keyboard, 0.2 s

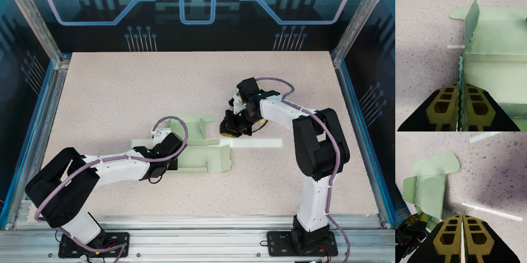R 92 907 524, -53 84 5, 84 54 -3, 0. L -110 922 443, -1 82 57, 100 1 0, 6. Camera 951, 0 86 50, 100 0 0

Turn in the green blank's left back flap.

R> a2 f3 s2 L> x2
